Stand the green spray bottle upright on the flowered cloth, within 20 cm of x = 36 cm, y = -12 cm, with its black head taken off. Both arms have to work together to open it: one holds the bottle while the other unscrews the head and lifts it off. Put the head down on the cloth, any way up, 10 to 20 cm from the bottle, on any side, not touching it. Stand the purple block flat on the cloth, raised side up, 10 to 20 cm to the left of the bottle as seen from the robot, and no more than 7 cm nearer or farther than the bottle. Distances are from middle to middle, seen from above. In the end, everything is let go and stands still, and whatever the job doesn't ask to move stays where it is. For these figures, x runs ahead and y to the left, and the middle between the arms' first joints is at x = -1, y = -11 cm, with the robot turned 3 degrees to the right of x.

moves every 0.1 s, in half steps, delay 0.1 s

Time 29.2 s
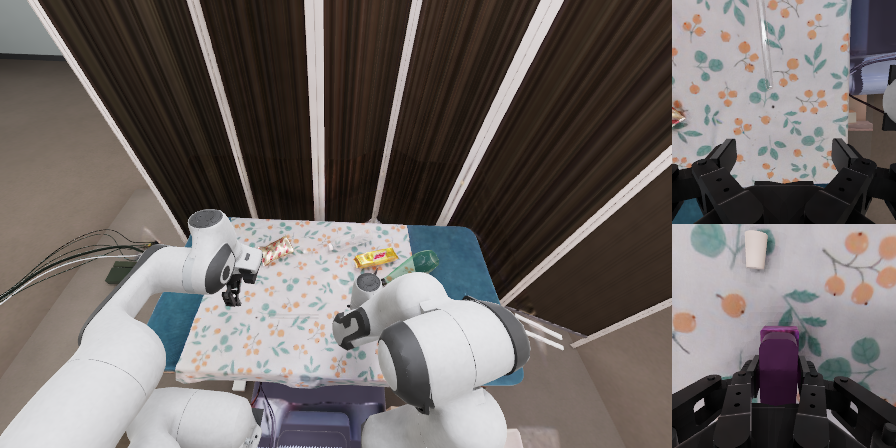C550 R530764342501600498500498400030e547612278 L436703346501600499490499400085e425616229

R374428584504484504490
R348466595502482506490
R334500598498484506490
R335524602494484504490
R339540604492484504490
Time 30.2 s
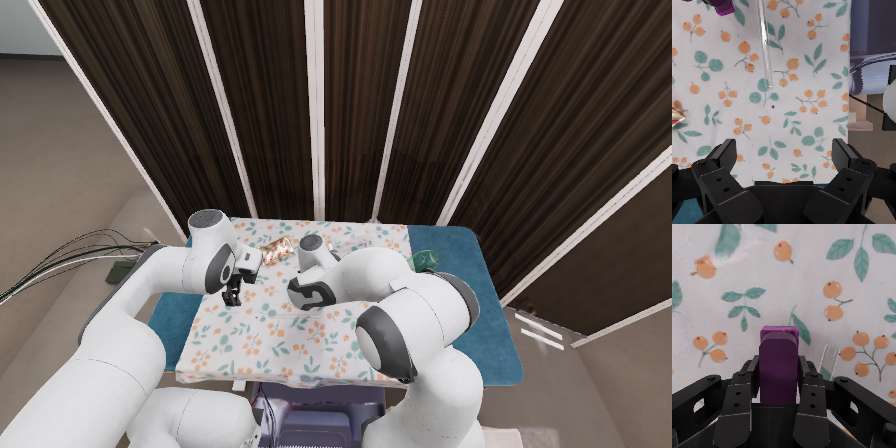C550 R488755370501600501519501402030e539619293 L436703346501600499490499400085e425616229

R469598523
R477578519
R481560515
R481542513
R481532513
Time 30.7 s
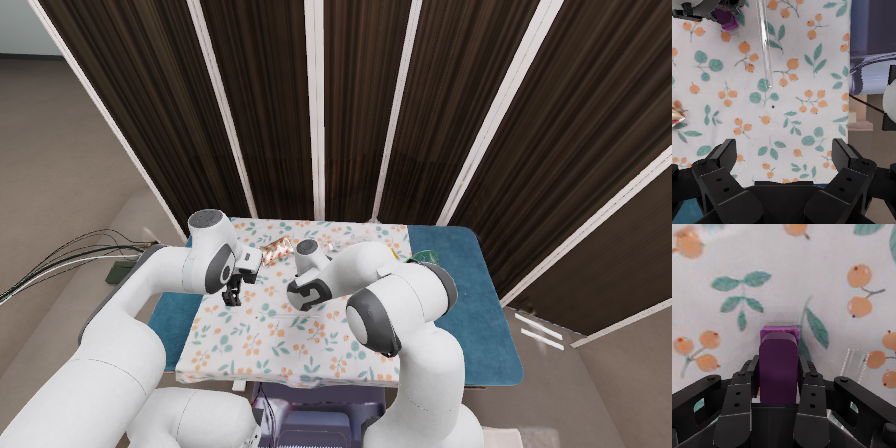C550 R485767372501600499519498402030e536626303 L436703346501600499490499400085e425616229

R481526513
R480526511
R482526511
R482526511
R484526509
R488520507
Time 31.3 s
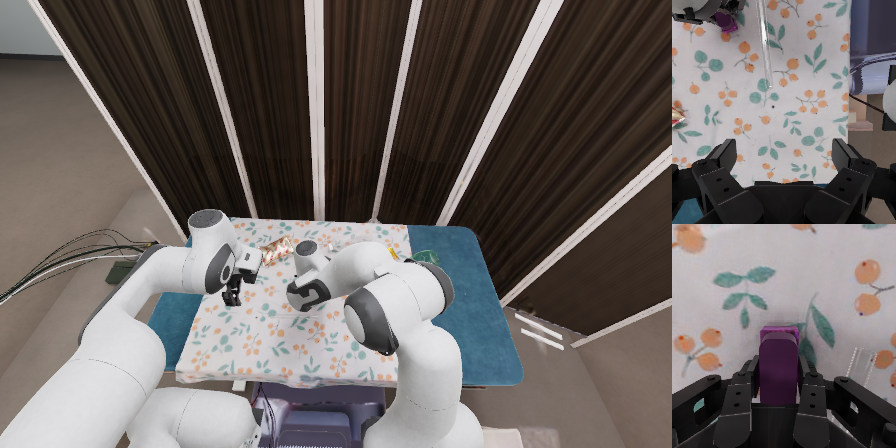C550 R484768373501600500520500402030e535627304 L436703346501600499490499400085e425616229

R492512504
R498506502
R500506500
R500506498
R500504498
R500504498500502502530
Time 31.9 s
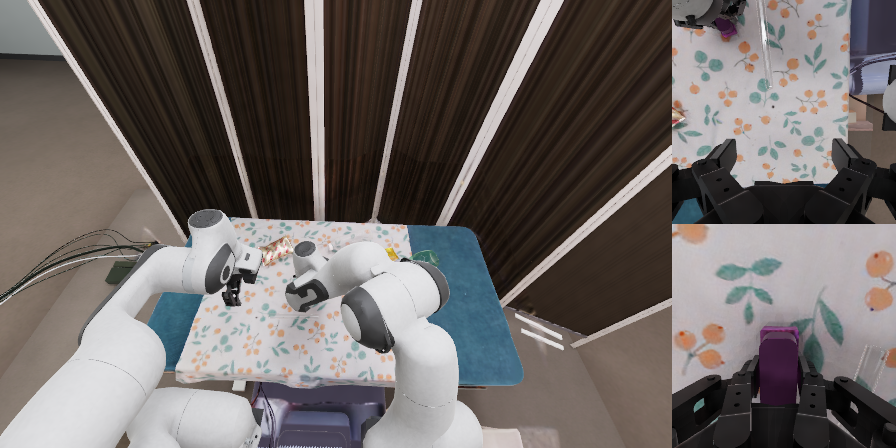C550 R483770374501600500520500402030e534629305 L436703346501600499490499400085e425616229

R500504498500502502530
R502504498500500500530
R502504498498500500523
R502496498500500500511
R500490502
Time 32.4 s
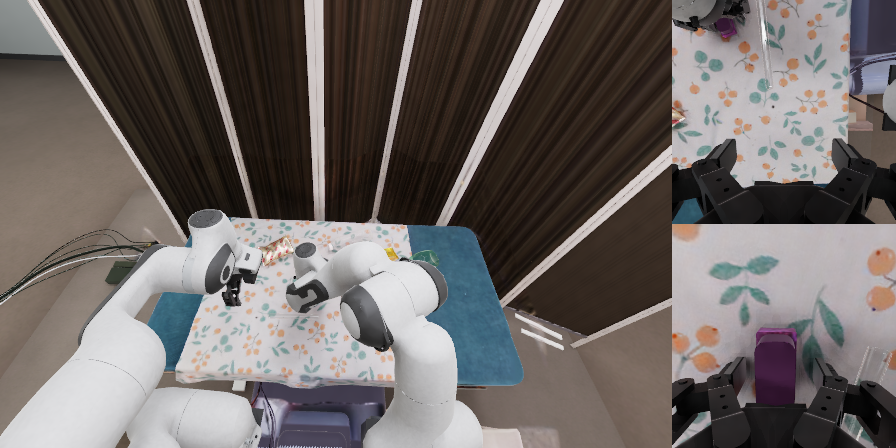C550 R483772373500600500519499402060e534630306 L436703346501600499490499400085e425616229

R500488502
R502488500
R502490498
R504492496
R504492496
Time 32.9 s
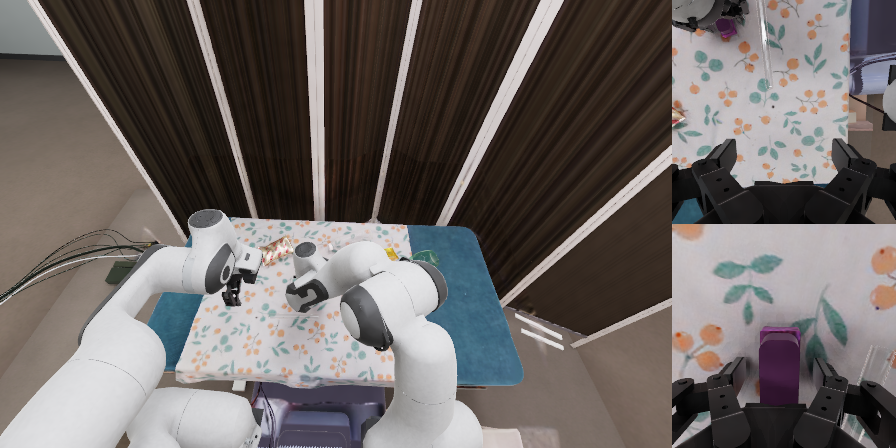C550 R482771374500600500519500402060e534630306 L436703346501600499490499400085e425616229

R504492496
R504472496
R504454494
R510410494
R514374489
R556374497496496500500
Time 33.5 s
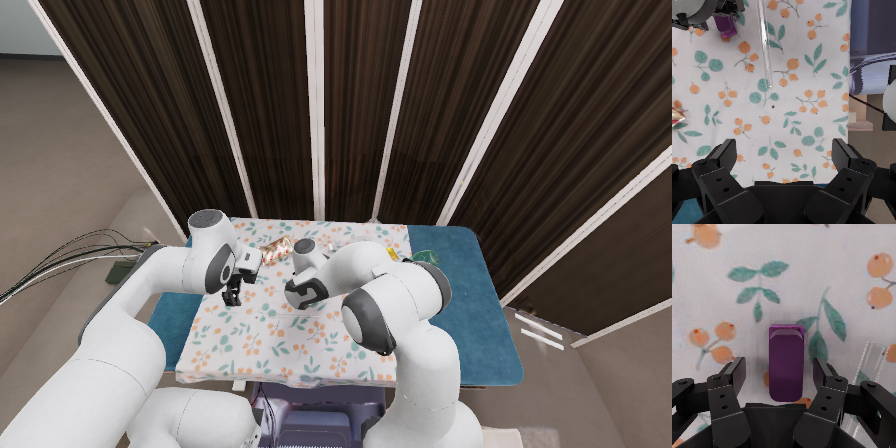C550 R482764375500600501519501402060e535627302 L436703346501600499490499400085e425616229

R598390505496492500500
R643432513496488500500
R667472514496488500500
R673496516496486500500
R669506514496486502500
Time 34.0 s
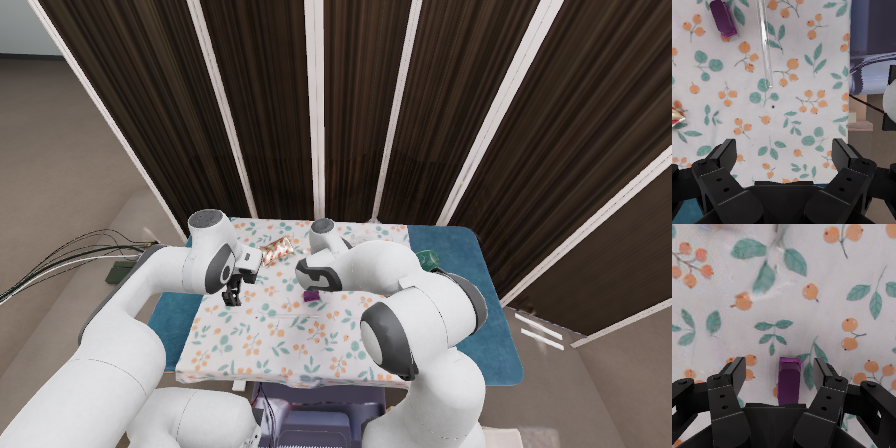C550 R501747381502600502524501403060e542618292 L436703346501600499490499400085e425616229

R661502516496486502500
R655498521498486502500
R653494523500486502500
R651494523500486504500
R651494525498486504500
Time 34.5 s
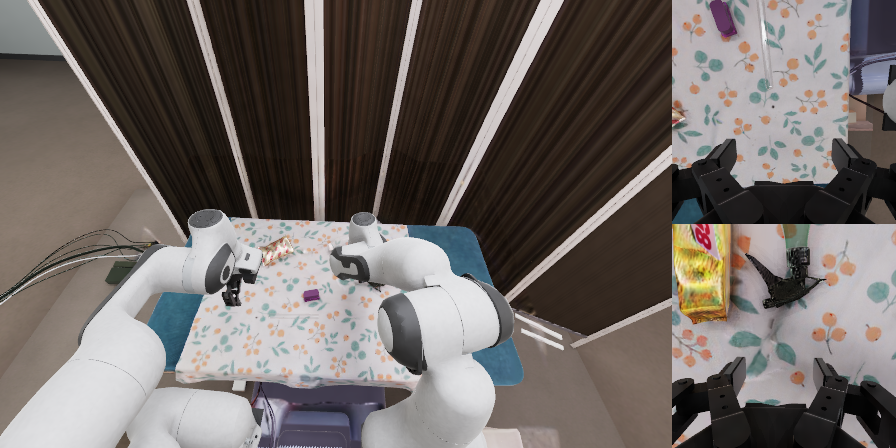C550 R533746387503600501532500405060e550617291 L436703346501600499490499400085e425616229

R652494529498486504500
R640494531500488504500
R626496532498488504500
R591500526498490504500
R561506521496492504500
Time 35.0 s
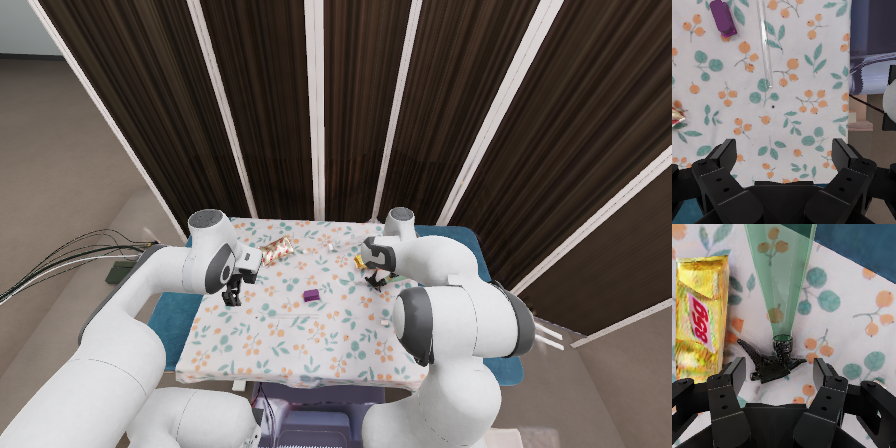C550 R562744391504600502539501408060e556617291 L436703346501600499490499400085e425616229

R527514517496494504500
R507518514496496506500
R497520512496496506500
R496520510496498506500
R496518510496498506500
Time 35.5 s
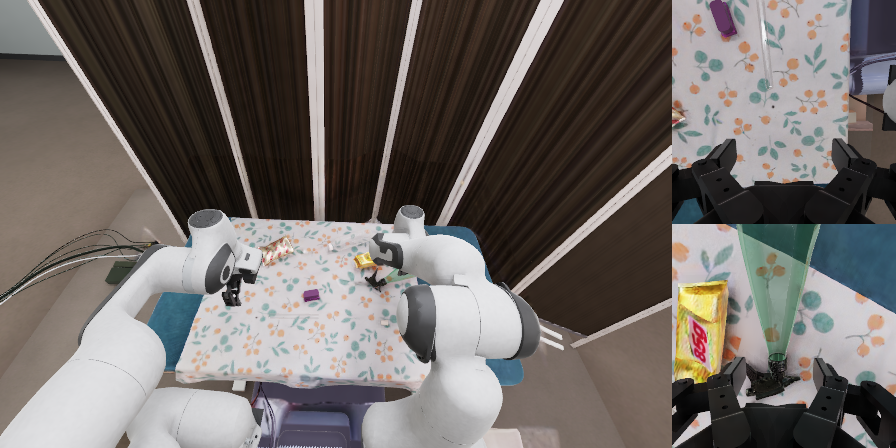C550 R568743392504600503540501409060e558617291 L436703346501600499490499400085e425616229

R496518510496498506500
R498516510496498504500
R500512508
R500506506
hold
